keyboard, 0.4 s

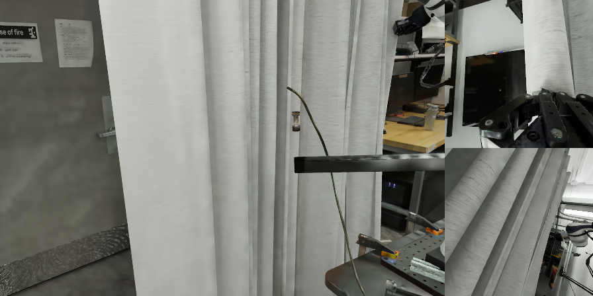R 659 -31 1364, -34 49 80, -93 -2 -38, 6. Camera 548, 0 30 95, 100 0 0

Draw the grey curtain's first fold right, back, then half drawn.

> d42 w39 e5 x6
